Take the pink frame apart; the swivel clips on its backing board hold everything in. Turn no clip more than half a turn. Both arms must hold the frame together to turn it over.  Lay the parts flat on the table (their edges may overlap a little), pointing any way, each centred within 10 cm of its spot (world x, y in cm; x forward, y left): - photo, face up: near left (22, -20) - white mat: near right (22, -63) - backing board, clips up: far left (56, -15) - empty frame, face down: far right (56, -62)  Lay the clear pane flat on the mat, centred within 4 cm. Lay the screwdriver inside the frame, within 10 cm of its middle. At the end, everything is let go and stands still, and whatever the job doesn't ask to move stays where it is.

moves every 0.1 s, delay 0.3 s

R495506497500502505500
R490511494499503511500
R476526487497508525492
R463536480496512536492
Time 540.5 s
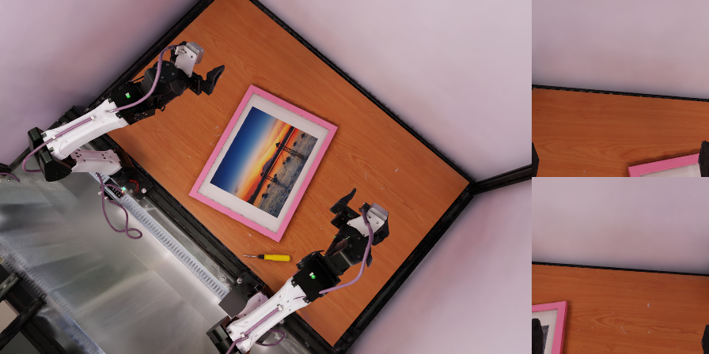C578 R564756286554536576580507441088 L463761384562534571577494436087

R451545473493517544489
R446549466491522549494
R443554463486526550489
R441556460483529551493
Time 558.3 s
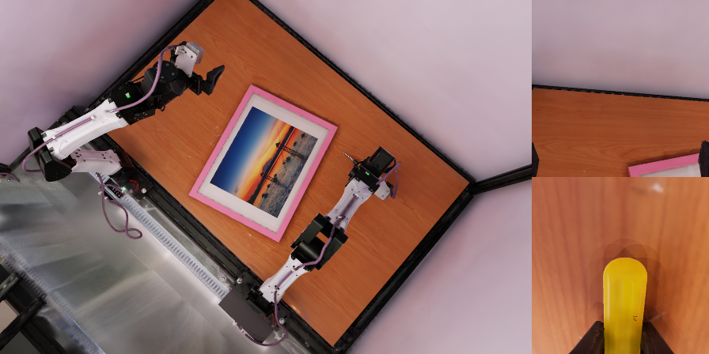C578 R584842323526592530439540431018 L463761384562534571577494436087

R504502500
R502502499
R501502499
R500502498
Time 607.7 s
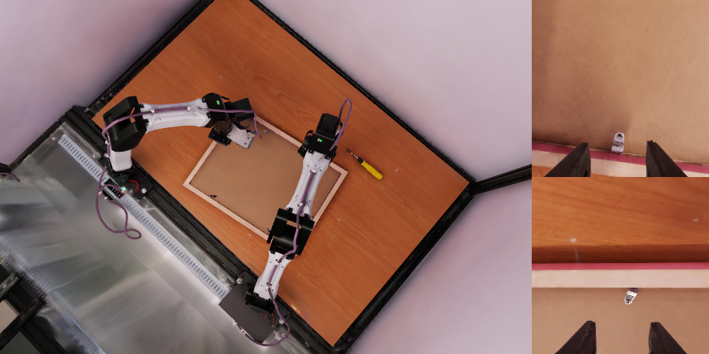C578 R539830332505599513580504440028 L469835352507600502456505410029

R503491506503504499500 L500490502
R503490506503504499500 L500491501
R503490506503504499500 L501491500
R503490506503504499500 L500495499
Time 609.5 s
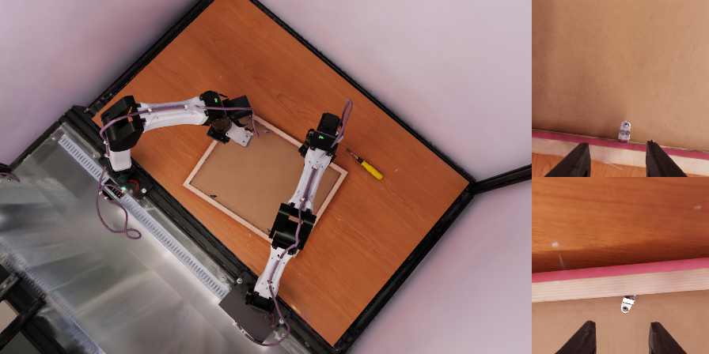C578 R540834332503600508575503434028 L468834353506600503454505411029

R498517498496499501500 L495520499498503506500
R499511499 L496516500498503505500
R499507500 L497512500499503503500
R499507500 L498510500499503503500
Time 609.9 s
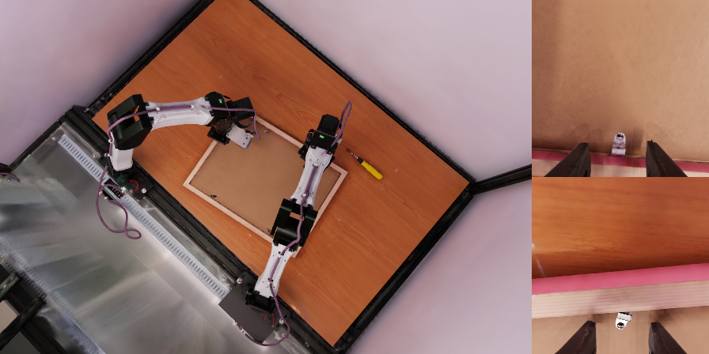C578 R539840331502600504575501434028 L467839353501600501452501412029

R499507500 L498510500499503503500
R499507500 L498510500499503503500
R499507500 L499509500499502502500
R499507500 L499506501
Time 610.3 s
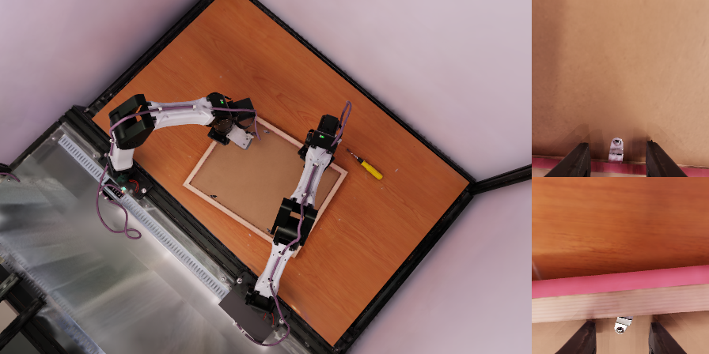C578 R539840331501600503575501434028 L467840353500600500452500412029

R499506499 L498506500
R499506499 L498506500
R499506499 L499506500
R499506498 L499506500
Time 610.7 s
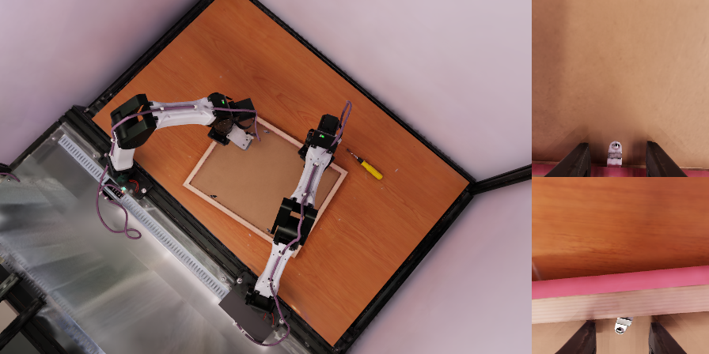C578 R539840331501600503575501434028 L467841353499600500450499413029

R499506498 L498506500
R499506498 L498506500
R499506498 L498506500
R499506498 L498506500
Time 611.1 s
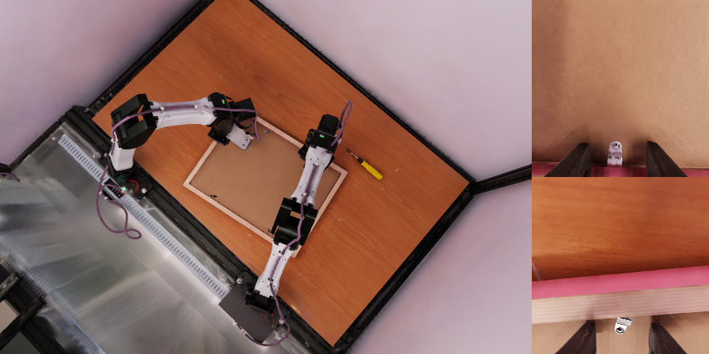C578 R539841331501600503575501434028 L467841353498600500450499413029

R499506498 L498506500
R500503498499500501472 L499504501500500500471
R500501499500500500472 L500502501500500499471
R499501499500500501485 L498502499500500500484
R500502498499500500493 L498502498500499500494
R500502498499500500494 L498502499500499500494
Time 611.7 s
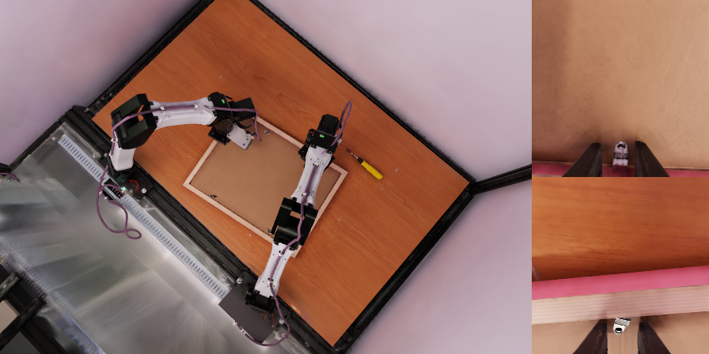C578 R539840331501600503575501434011 L467841354499600500450500414012

R500502498499500500494 L498502498500499500494
R500502498 L498502498
R500502498 L498502498
R500502498 L498502499
R500502498 L498502498
R500502498 L498502498
R500502498 L498502498
R500502498 L498502498
R500502498 L498502498
R500502498 L498502498
R499502498499490500494 L498502498
R499502498499480499494 L498502498
R498501498499458498494 L498502498
R498501499499441498494 L498502498
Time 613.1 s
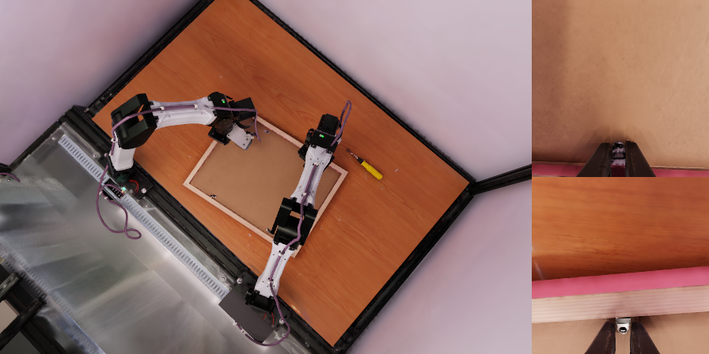C578 R539840331501600503576501435007 L467841354499600500449500414007

R497501499498427497494 L498502498
R497501499498420497494 L498502499
R496501499498417497494 L498502499
R497501499498416496494 L498502499
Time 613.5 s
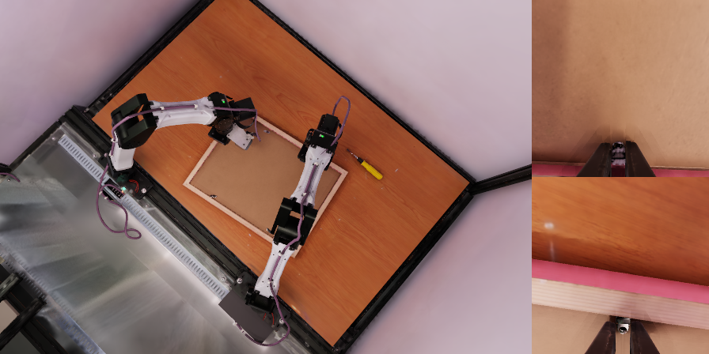C578 R539840331501600503594500465007 L467841354499600500449500414007

R497501499499427497494 L498502499
R498501499499439497494 L498502498
R498501498499459498494 L498502498
R498501499499475499494 L498502499
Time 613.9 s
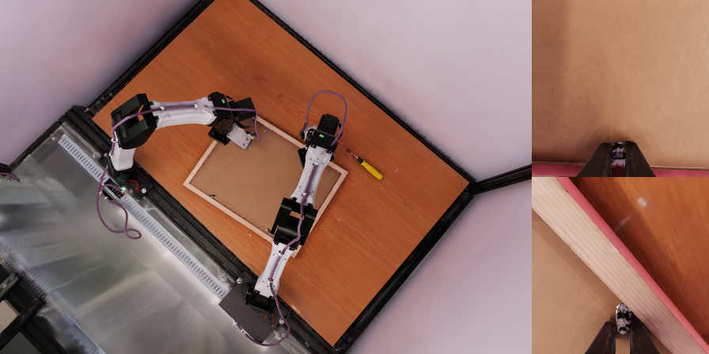C578 R539840331501600503593498536007 L467841354499600500449500414007

R498500499499487499514 L498502499
R498500499500493499500 L498502499
R498500499500496499507 L498502498
R498499499 L498502499
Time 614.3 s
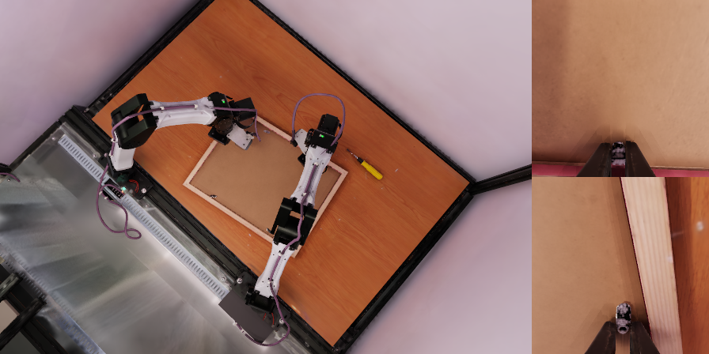C578 R539840331501600503572497569007 L467841354499600500449500414007

R498494500501498500500 L498502499
R499488502503498499500 L498502498
R500476504506498498500 L498502498
R501464506509498497500 L498502499
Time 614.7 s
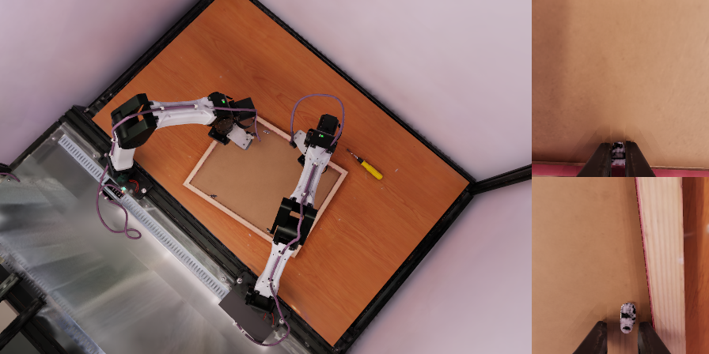C578 R538841331501600502570498572016 L467841354499600500449500414007

R501454503511497496500 L498502499
R502443500514496495500 L498502499
R501441487514493494500 L498502498
R500439476514491494500 L498502498
R500443462514488493506 L498502499
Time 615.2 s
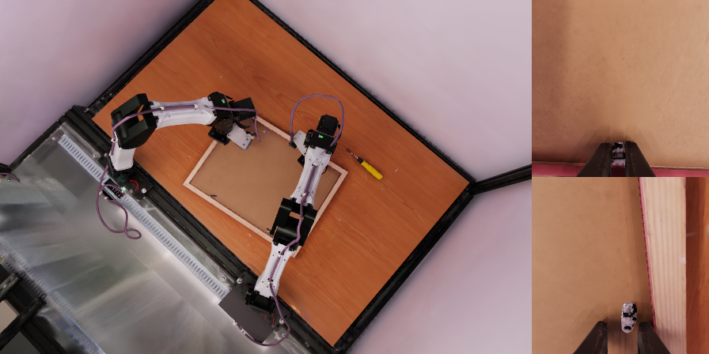C578 R538840330502600503569496572015 L467841354499600500449500414007

R504449457515486492506 L498502499
R506456451515485491509 L498502499
R506460450515483490505 L498502498
R506463456514484490506 L498502499
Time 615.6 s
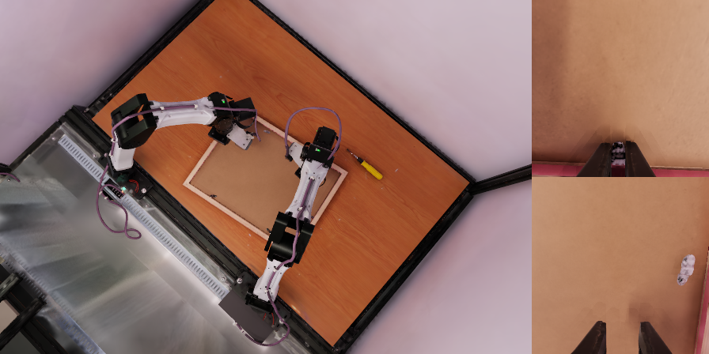C578 R536834318503600505563494578019 L467841354499600500449500414007

R506466462513485490500 L498502499
R505475471510487492500 L498502498
R504485473507489494500 L498502498
R503497482503492498500 L498502498
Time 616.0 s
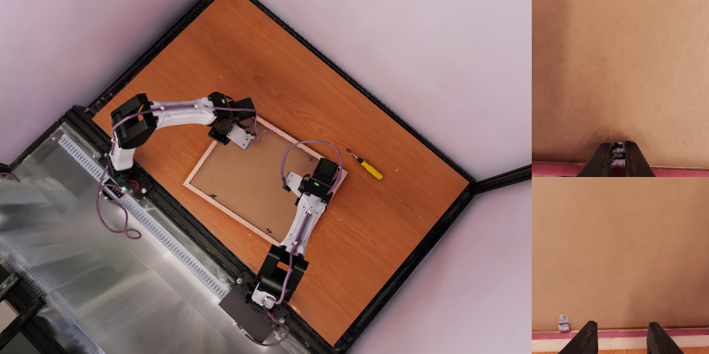C578 R535829297506599509552489585027 L467841354499600500449500414007

R502506491500495500500 L498502499
R502504501500496500500 L498502499
R502504504500498501500 L498502498
R502498504 L498502498
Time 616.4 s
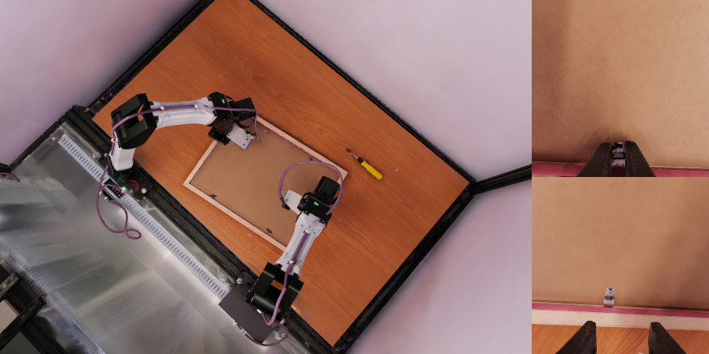C578 R535830286507599509544489589028 L467841354499600500449500414007

R502491505504499499500 L498502499
R503486507506499498500 L498502499
R503485507506499498500 L498502498
R503485507506499498500 L498502498
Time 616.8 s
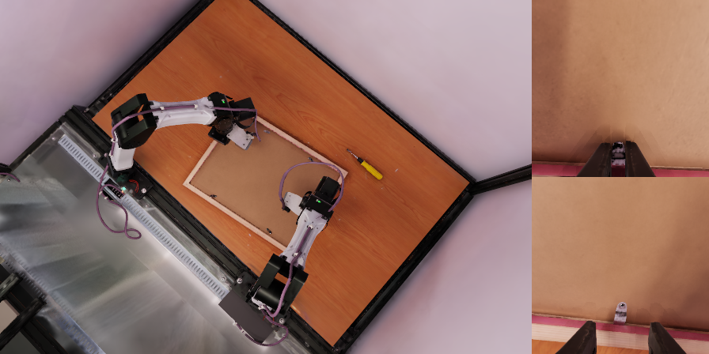C578 R535836285504600504543495590028 L467841354499600500449500414007

R503485506506499498500 L498502499
R503485506506500498500 L498502499
R503486506505500498500 L498502499
R503489505504500498500 L498502498
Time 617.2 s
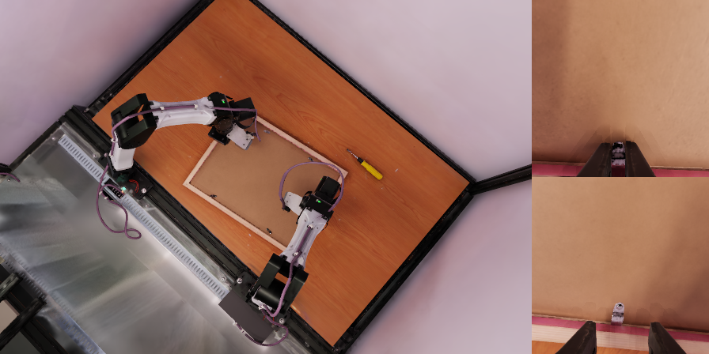C578 R535836286504600504542495591028 L467841354499600500449500414007

R501493504 L498502499
R501497503 L498502498
R501498503 L498502498
R501498503 L498502499
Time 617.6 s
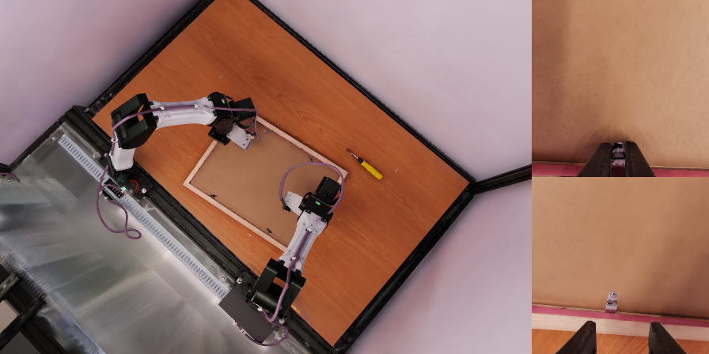C578 R536833286506600508542491590028 L467841354499600500449500414007

R501498503 L498502499
R500499502 L498502499
L498502499
L498502499
L498502499
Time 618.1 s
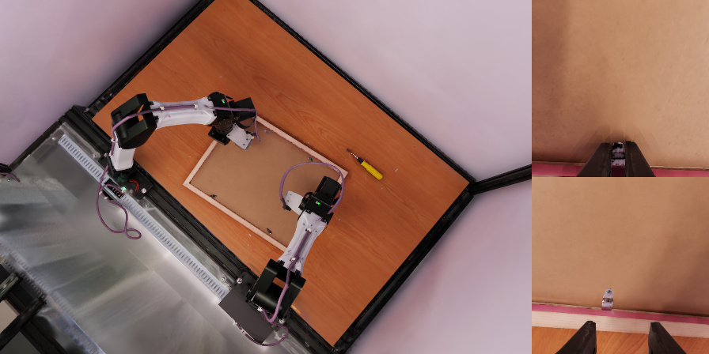C578 R536832287507599508542490590028 L467841354499600500449500414007

R500504500499503502500 L498502498
R501507500498506502500 L498502498
R501514499496508504500 L498502498
R500522496494510505500 L498502499
R498527493492509506500 L498502499
R497527492492507506500 L498502499
R496523492493505505500 L498502498
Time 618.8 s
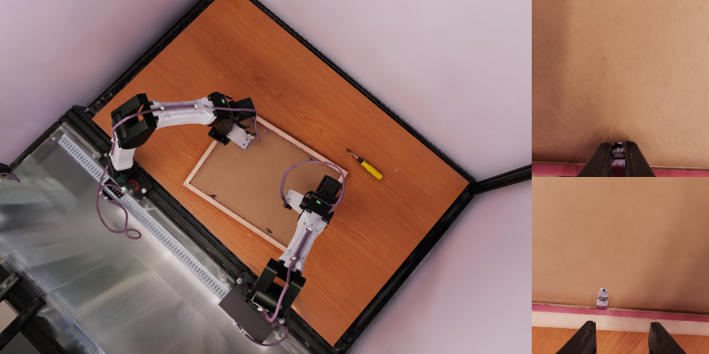C578 R537833288506599508544490589028 L467841354499600500449500414007

R496521493493504505500 L498502498
R497516494495503504500 L498502498
R497512495496503503500 L498502499
R498508496497503502500 L498502499
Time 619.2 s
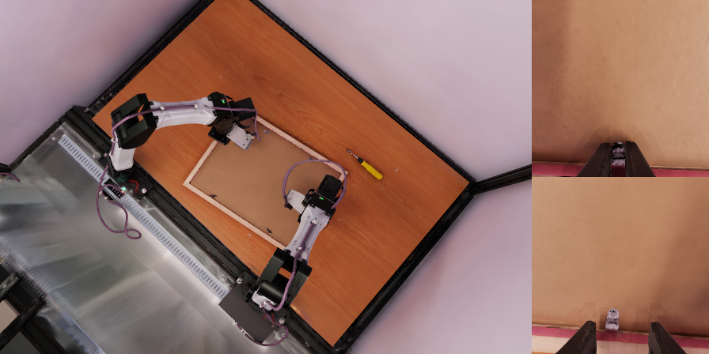C578 R536839286502600501548498588028 L467841354499600500449500414007

R498506497498503502500 L498502499
R498506497498503502500 L498502498
R498506497498503502500 L498502498
R498506497498502502500 L498502498
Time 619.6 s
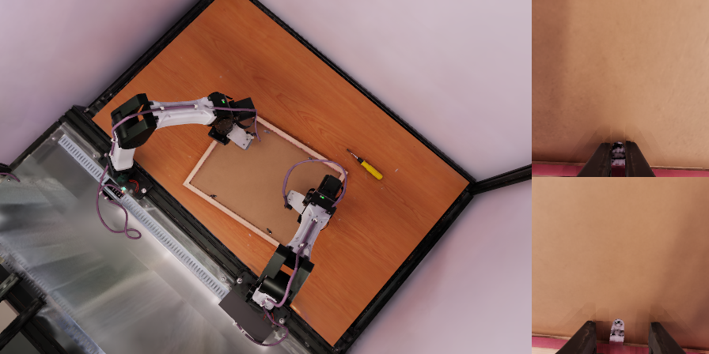C578 R536840285501600499548500588028 L467841354499600500449500414007

R499505497 L498502499
R499505497 L498502499
R499505497 L498502499
R499505497 L498502498
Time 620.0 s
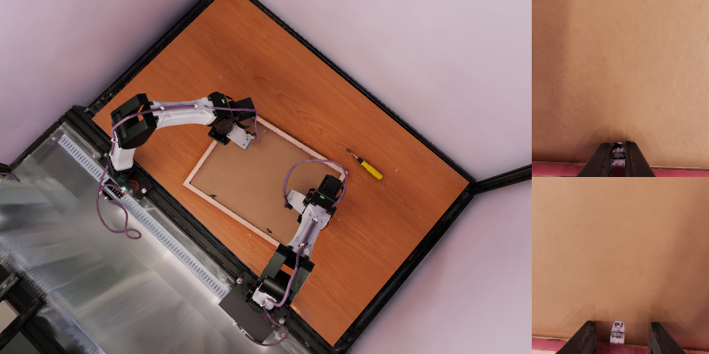C578 R536841285500600499550501587028 L467841354499600500449500414007

R499505497 L498502498
R499505497 L498502498
R499505497 L498502499
R499505497 L498502499
R499505497 L498502498
R499503498499500500472 L498502498
R499501498500500499472 L498502499
R498501496499500500485 L498502499
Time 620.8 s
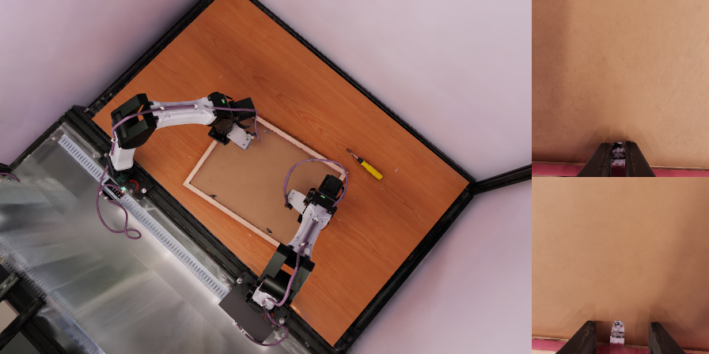C578 R536841286499600499550501586028 L467841354499600500449500414007

R499502498500500499494 L498502498
R499502498500499499494 L498502498
R500502498500499499494 L498502498
R499502498 L498502498
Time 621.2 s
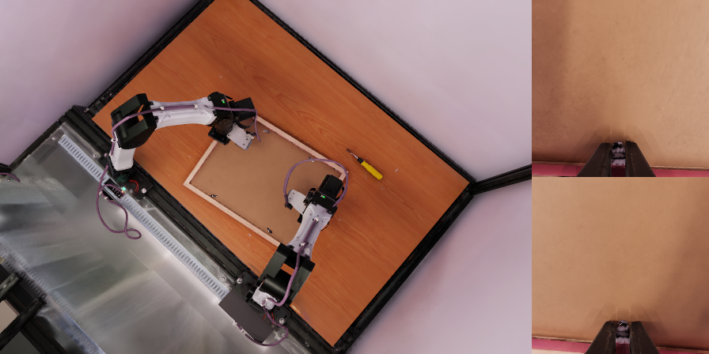C578 R536840285499600499551502586007 L467841354499600500449500414007

R499502498 L498502499
R499502498 L498502499
R499502498 L498502499
R499502498 L498502498
R499502498 L498502498
R499502498 L498502498
R499502498 L498502499
R499502498 L498502499
R500496499 L499497499
R500490500 L500491500
R501476499 L500477499
R502462500 L501463498
R511455486500504499494 L515455489499500498494
R521451473501509499494 L528452479499500496494
R531460454501514498494 L543462466498500494494
R537470441500517499494 L551474454496500493494
R537480435499518500494 L553483450494499493494
R533488433498517501494 L552486450493498493494
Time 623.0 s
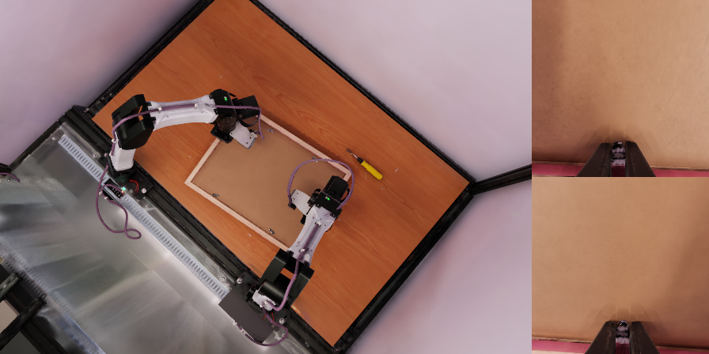C578 R539834282499600499556501583007 L472833352500600501448501414007

R532490434498516501494 L553484452493497493494
R532490435499516500494 L555481453493497492494
R528492442499514500494 L551481459494496492494
R524495449499512500494 L544484464494495492494
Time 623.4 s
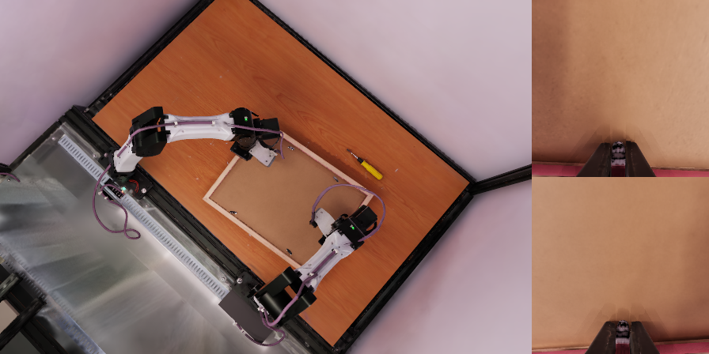C578 R553831264500600500573500568007 L489833337505600498444501417007

R515505465499507500494 L531491476495494493494
R509514477499503500494 L521499485496494494494
R504523488 L513505494496494495494
R503525493 L511508499497494495494
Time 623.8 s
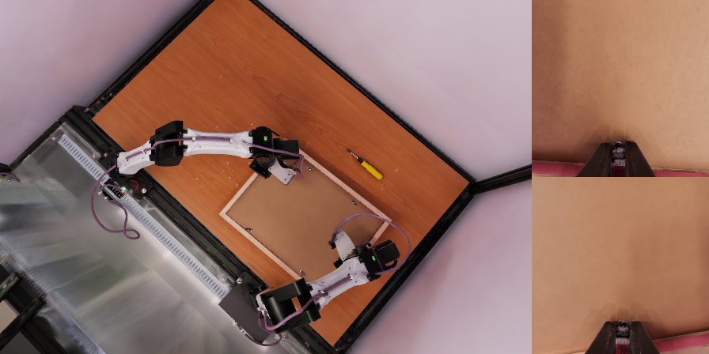C578 R563831247500600500584500554007 L503836323509599494442500419007

R504521496 L511505500497494494494
R504516496 L511507500497494494494
R504508496498498498494 L511506500497494494494
R500500500500500500494 L500500500500500500494
